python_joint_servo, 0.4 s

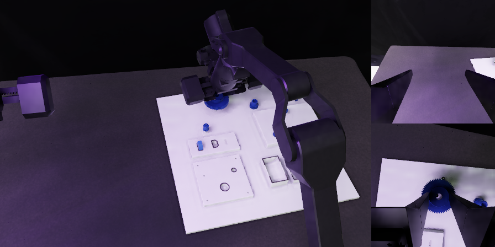R joints 12 129 110 -49 0 0, 516 -139 66, 37 8 -93, 21 -98 0, 29. L joints 1 69 74 -44 -1 -1, 348 254 286, 78 2 -62, 3 -100 0, 86. Camera -106 -10 735, 63 -5 -78, -10 -100 -1
right.servo_j([0.209, 2.255, 1.926, -0.854, 0.003, -0.006])
right.gripper.move(0.029)
left.servo_j([0.015, 1.196, 1.295, -0.775, -0.011, -0.013])
left.gripper.move(0.086)

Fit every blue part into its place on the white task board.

right.servo_j([0.216, 2.241, 1.906, -0.847, 0.005, -0.005])
right.gripper.move(0.000)
